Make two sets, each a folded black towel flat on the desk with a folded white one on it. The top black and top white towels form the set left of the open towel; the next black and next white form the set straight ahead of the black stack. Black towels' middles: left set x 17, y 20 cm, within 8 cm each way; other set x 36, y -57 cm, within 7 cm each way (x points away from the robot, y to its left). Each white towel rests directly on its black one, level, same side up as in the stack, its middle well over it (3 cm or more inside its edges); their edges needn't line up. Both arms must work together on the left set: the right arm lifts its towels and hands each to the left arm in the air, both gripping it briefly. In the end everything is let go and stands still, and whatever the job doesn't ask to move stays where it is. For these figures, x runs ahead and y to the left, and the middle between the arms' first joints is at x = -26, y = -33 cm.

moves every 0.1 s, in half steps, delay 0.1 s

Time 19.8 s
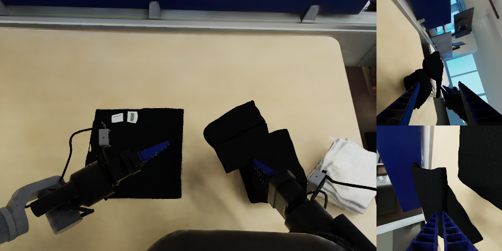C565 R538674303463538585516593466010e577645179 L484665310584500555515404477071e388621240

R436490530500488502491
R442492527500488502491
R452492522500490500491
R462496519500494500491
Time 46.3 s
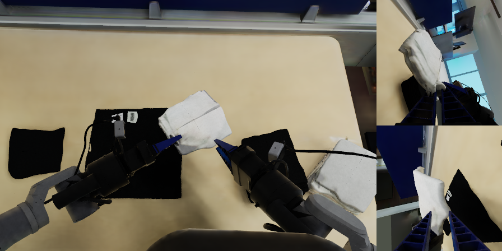C565 R515672313450538578521593468031e605634218 L493667316584500554515404477010e394630240

hold
R507500489
R514500479
R531500465 L482504500500494500490
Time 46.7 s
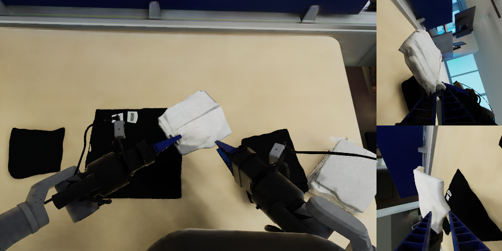C565 R516672311450538578521593469031e606633216 L492667316584500554515404477010e393630239

R542500456498504500500 L466506499498490500490
R548504456496508498500 L448512499498486502490
R549502458496506500500 L436510500500482502490
R553502461496508498491 L432512498498480500490
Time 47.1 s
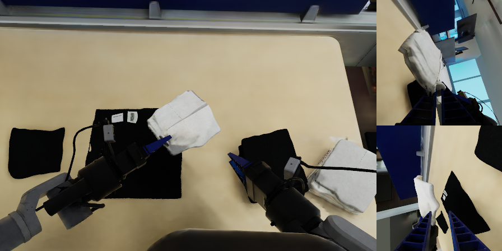C565 R525672303453539579521592467031e610628205 L484669317579501561518404478010e391630234

R559504465496510496491 L432512498498482500490
R558504469496510498488 L432510498498482502490
R560508473494512499492 L432510498498480502490
R560516475492514497500 L433512496498480500490
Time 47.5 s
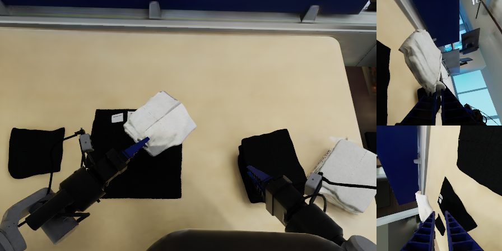C565 R537673296459543581520590462018e612621194 L469671317570503572522404483010e388629224

R558520477492512497500 L432512498498482500490
R556528479492514497500 L432510498498482500490
R559536481490514495500e487494463 L430512498498480502490
R555540483490514497500 L430514498498480502490
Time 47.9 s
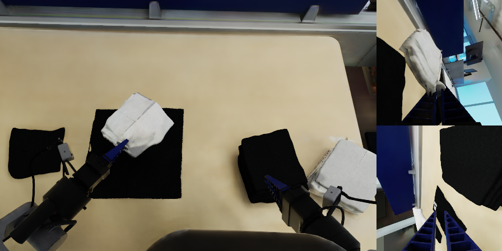C565 R549678291468549581518587455016e612617186 L454674316559505581525404488010e386628216

R553540487490516497500 L432510498498480500490
R549546488488516495500 L430512498496480500490
R547548490488514497500 L432512498496482500490
R539544491490512499500 L432512500498482502490
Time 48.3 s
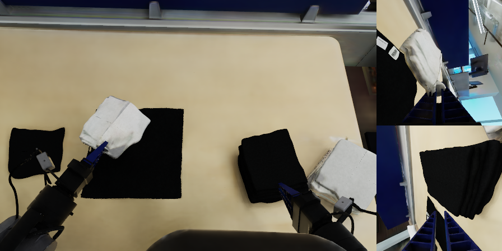C565 R559687288478556580516583446016e610617181 L440677316546507588527404494010e386627209

R533540491492510499500 L430512498498480502490
R524530494492508499500 L430512498498480500490
R518524496494506499500 L432514498498480500490
R508510501 L432514498498480500490
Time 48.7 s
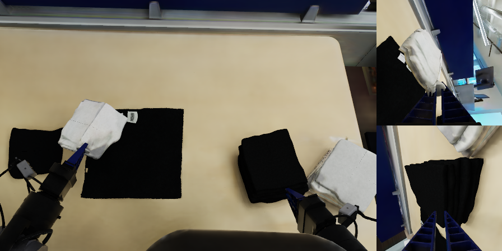C565 R566694286484561577513579440016e609618181 L425679316533509594528404500010e386627204

R502504500 L430514498496482500490
L428512498496482500490
L430512498496480500490
L432516498496480500490
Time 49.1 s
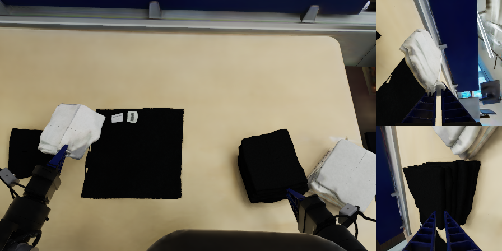C565 R566695286484562577513579440016e609618181 L410682316520512597528404506010e387627201

L432516498496480500490
L430516498494480501490
L430516498494480499490
L432518498494482499490
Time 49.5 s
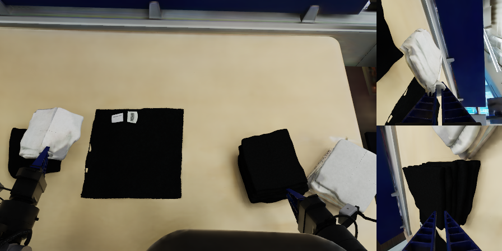C565 R566695286484562577513579440016e609618181 L396685316506516599526404514010e389628198

L432522498494482497490
L434526498494480495490e512516497
L438528499491480493490e514518499
L454542498489482487490
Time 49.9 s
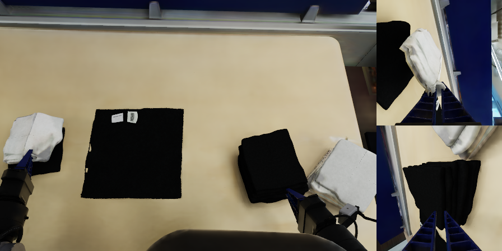C565 R566695286484562577513579440016e609618181 L382691315492521597521405522010e390630198

L470548499488486483490
L488534499493494489490
L498528498495496490490
L504532496493496489490
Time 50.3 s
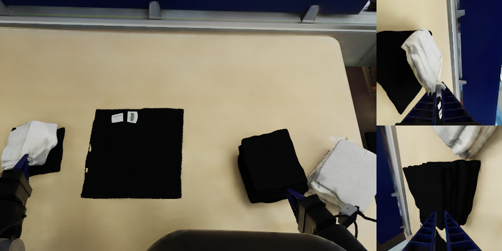C565 R566695286484562577513579440016e609618181 L376699315487529595509405530010e391632200

L506534495493498489490
L504518498497498492490
L502512498498498496490
L502514498497498494490
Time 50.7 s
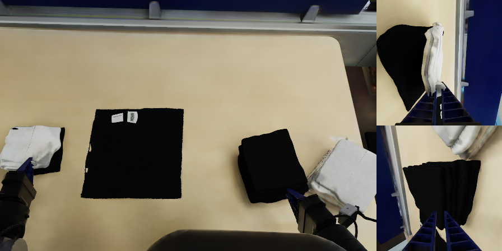C565 R566695286484562577513579440016e609618181 L377704314487533593502406534010e391633202

L502516498497498494490
L502512498497498494490
L502508498
L502510498498500496490
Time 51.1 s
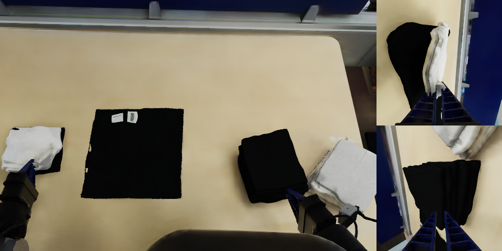C565 R566695286484562577513579440016e609618181 L377707313487536592498407536010e392633202

L502510498498500496490
L502510500500498496490
L502506500500498498528
L502500500500500498528
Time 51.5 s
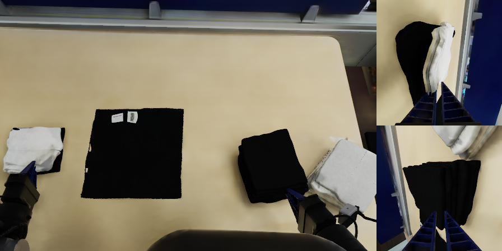C565 R566695286484562577513579440016e609618181 L377709312487537592495407537013e392633203

L500498500500500500521
hold
hold
hold
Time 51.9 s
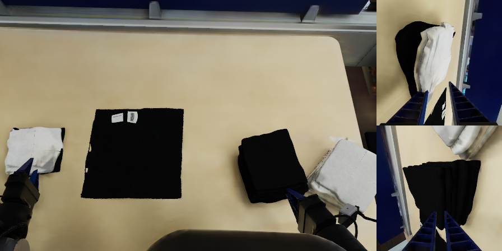C565 R566695286484562577513579440016e609618181 L377709312487537592495407537037e392633203

hold
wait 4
L502502498488500497500
L502504496476500496500
L501496494476502496500
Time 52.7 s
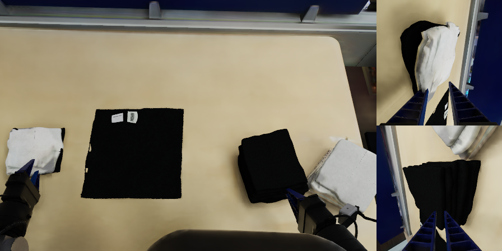C565 R566695286484562577513579440016e609618181 L377711311487545589494410544037e392633201

L501496488476500496500
L502496476482500498500
L499494470488498497500
L501494464492498499500
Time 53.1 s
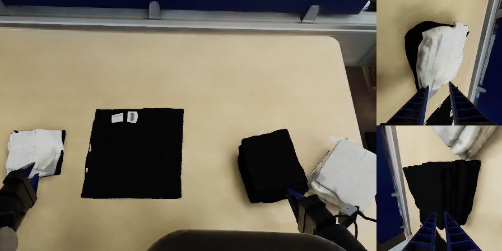C565 R566695286484562577513579440016e609618181 L378711307489559580493419558037e396635194

L505488465
L503470468506500501500
L504452474512500501500
L502442480516500503500
